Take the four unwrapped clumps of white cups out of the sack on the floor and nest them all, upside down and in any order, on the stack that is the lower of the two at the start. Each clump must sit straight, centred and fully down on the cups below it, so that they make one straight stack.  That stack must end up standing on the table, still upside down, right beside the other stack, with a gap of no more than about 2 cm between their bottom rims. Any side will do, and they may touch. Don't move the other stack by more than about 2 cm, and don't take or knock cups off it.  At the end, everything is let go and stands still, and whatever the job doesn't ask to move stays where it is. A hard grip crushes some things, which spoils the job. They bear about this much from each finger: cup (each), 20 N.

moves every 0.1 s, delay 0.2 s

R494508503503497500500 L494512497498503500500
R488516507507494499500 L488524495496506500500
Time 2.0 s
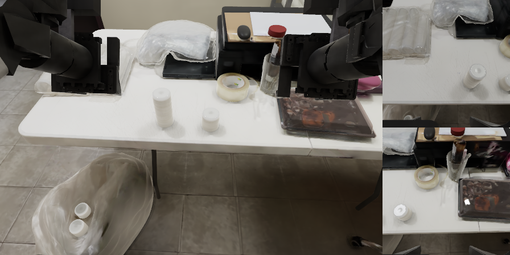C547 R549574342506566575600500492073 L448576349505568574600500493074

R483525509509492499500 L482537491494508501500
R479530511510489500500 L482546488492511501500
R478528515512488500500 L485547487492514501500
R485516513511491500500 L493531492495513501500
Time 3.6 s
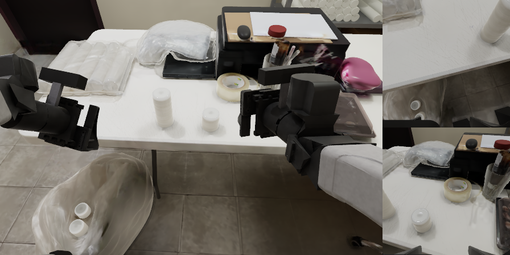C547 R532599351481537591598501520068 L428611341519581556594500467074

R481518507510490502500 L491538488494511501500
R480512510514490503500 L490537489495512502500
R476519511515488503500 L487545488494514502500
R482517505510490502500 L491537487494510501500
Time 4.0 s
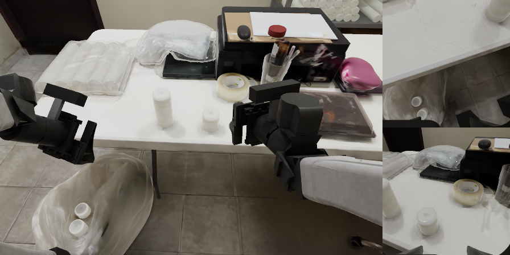C547 R528606354472529592596501529067 L423620339522584550591500459074

R481513504511490503500 L492537487495511501500
R480507508515490504500 L490537488496512501500
R477516509515488505500 L487545487495513502500
R481515502509491504500 L492537486495510501500
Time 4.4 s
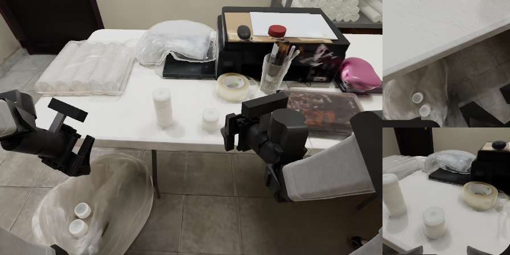C547 R523614358464520591593501537067 L418630336524587544588500452074

R487500499508494503500 L492536486495511501500
R491485499509496502500 L489536488496512502500
R494489498506497502500 L485544488495512503500
R496499495 L489534489496509502500
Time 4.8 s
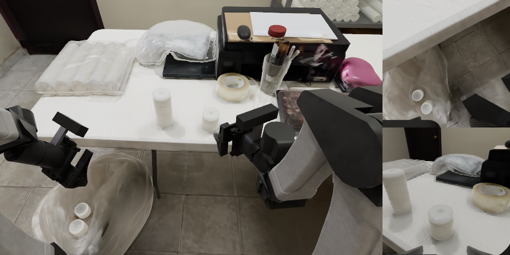C547 R519619360457512590590500543067 L414641334526589537583499444074

R496504494 L487532492497510504500
R498507494 L483532494497511505500
R498508495497499500500 L479541492495512506500
R499507497 L484532492495509505500
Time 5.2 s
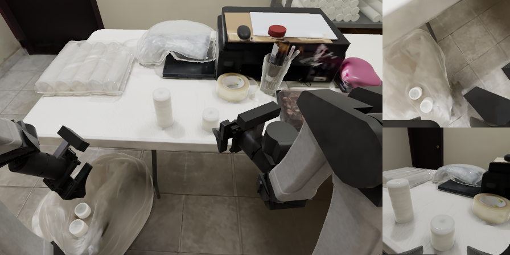C547 R518616360455506589589499545067 L410651331528591532578497437074

R499505498 L483532492496510505500
R500504499 L481533494497511506500
R500503499 L477541493496512506500
R501503500 L483532491496509505500
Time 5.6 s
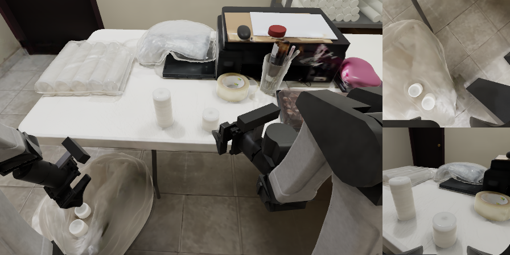C547 R517617359455507589589500545067 L405661329528593525572497431074

R501503500 L484532490495509505500
R501502500 L482533492496511506500
R501501500 L478541493495512506500
L484532490495509505500
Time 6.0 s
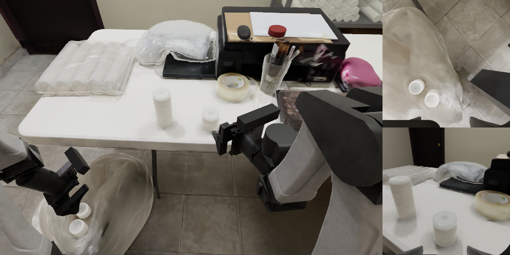C547 R517617359455508589589500545067 L400671328526594521567498426074

L486532488495509505500
L485534490496510505500
L481542491495511505500
L486533489495508504500
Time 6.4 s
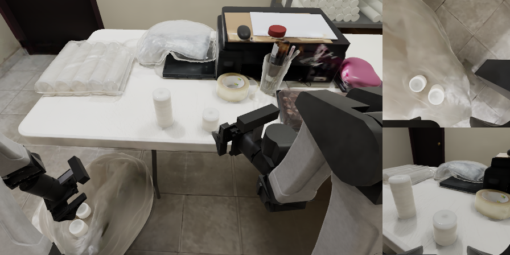C547 R517618359455509589589500545067 L394680328523596516560499420074

L490534488495508504500
R500498500 L491536489496508503500
R500498500 L490543491496508503500
R500498500 L494536488496506502500
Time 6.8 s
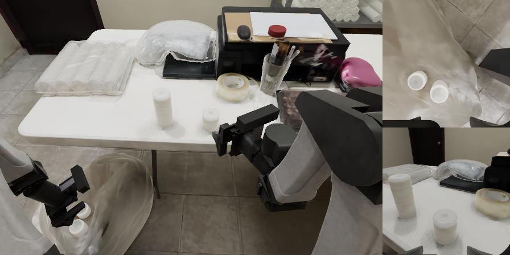C547 R517618359455509589589501545067 L389691327520597512555499416074

R500498500 L498530487496505502500
R500498500 L500526490497504501500
R500498500 L499526493498503501500
R500498500 L501525491498502500500
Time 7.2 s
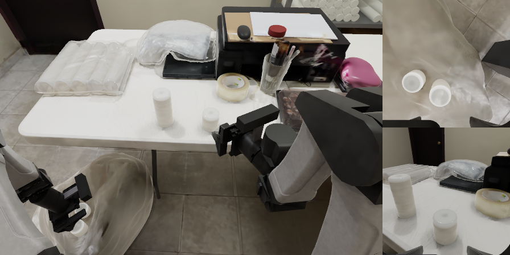C547 R517618359455509589589501545067 L386701326518598510551499414074

R500498500 L503521489497502500500
R500498500 L504518488497502500500
R500498501 L504517489496502500500
R500498501 L504517489497502499500
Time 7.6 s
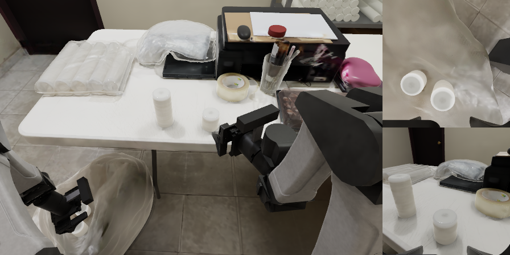C547 R517618359455509589589501545067 L385706327517598510550500413074

R500498501 L505517489497502499500
R500498501 L506516488496502499500
R500498501 L507514486496501499500
R500498501 L507511487496501499500
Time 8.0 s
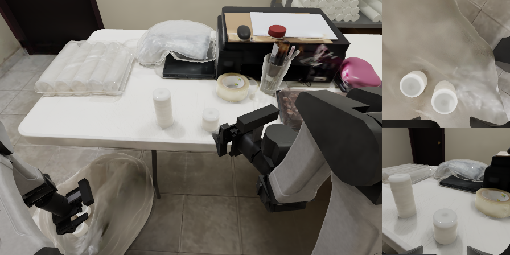C547 R517618359455509589589501545067 L384709327516598511549501413074

R500498501 L507509487496501499500
R500498501 L507508487496501498500
R500498501 L507508487496501498500
L508508487496501498500
L508507487496501498500
